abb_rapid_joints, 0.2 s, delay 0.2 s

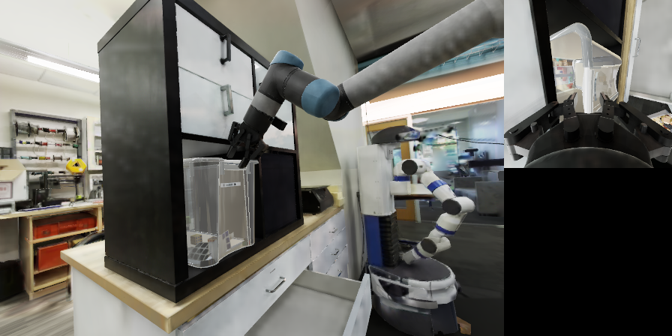R joints -188 -70 85 -146 -87 86, 772 41 336, 64 -3 -77, -76 3 -64, 47. Camera 398 527 281, 55 -83 4, -83 -55 -6
MoveAbsJ [-188.0,-69.8,85.4,-145.6,-86.6,85.5], vmax, fine, tool0;
g_MoveTo 46.8;

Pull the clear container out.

MoveAbsJ [-188.0,-68.6,84.8,-145.8,-86.4,85.6], vmax, fine, tool0;
g_MoveTo 6.8;
